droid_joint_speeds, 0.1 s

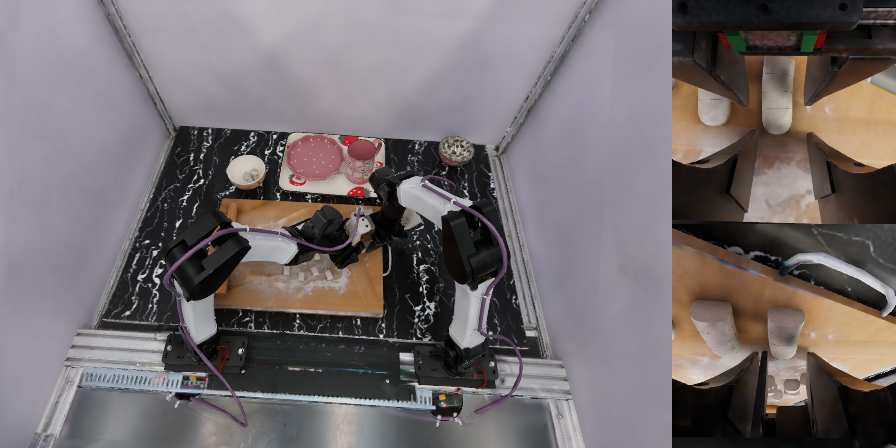R joints 27 115 82 -58 -8 91, 303 -87 53, -6 13 -99, -91 -42 0, 45. L joints -48 107 52 15 15 10, 280 -49 39, 32 -72 -61, -91 -41 2, 45. Camera -162 1 934, 51 0 -86, 4 -100 2

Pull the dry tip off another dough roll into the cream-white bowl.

[0.00, 0.04, -0.06, 0.10, 0.00, 0.00, 0.48, 0.01, 0.09, -0.02, 0.12, 0.02, 0.00, 0.48]
